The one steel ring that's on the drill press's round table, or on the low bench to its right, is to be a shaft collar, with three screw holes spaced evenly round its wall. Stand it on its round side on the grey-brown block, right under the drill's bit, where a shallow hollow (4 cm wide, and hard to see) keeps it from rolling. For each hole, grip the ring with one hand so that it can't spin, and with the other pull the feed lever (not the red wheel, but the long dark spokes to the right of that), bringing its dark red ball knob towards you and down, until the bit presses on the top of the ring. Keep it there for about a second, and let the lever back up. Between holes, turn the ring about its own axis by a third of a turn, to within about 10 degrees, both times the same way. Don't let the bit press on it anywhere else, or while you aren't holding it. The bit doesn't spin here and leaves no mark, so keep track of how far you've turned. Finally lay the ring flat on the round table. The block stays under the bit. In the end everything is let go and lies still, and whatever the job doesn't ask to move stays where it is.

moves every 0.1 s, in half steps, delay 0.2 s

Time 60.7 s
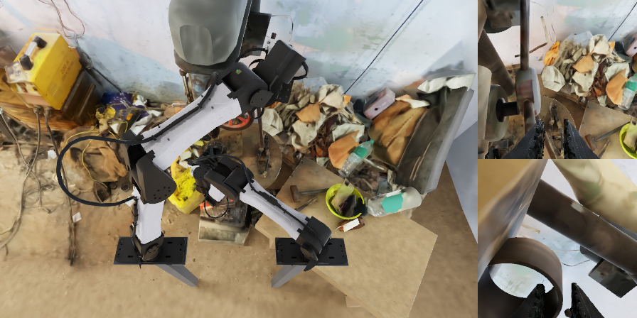C559 R472736405509501600449414505020 L526625388520558579597501475016

R516492481502506518500
R521484490505506536500
R524478496506506550500
R520472500509506559500
R518466502510506565500
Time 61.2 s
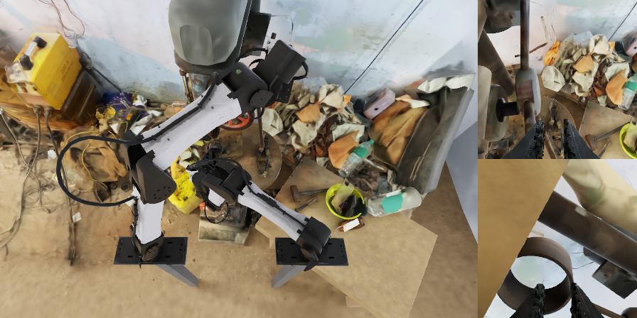C559 R472739400507503600451413506020 L526625388520558579597501475016

R519462508512506569500
R519460512512506569500
R517456515512506571500
R517456513512504571500
R517456513512504573500
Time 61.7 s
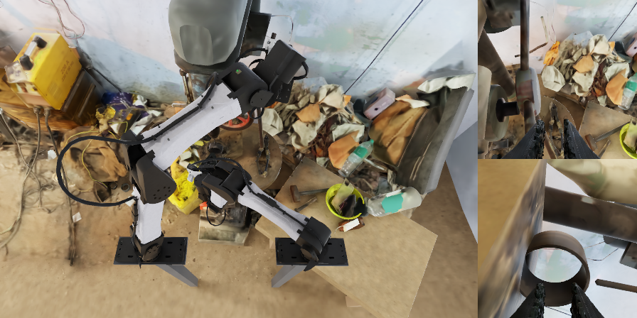C559 R474741399507504600479402505020 L526625388520558579597501475016

R517452517512504573500
R513450517512504575500
R513450517514504575500
R510448519514504575500
R508448519514504575500
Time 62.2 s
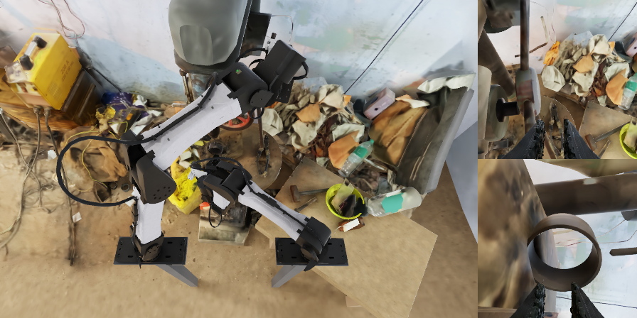C559 R478743398508505600513401504020 L526625388520558579597501475016

R509454517512504575500
R509456517512504575500
R509456517512502575500
R507456517512502573500
R507458517512502573500
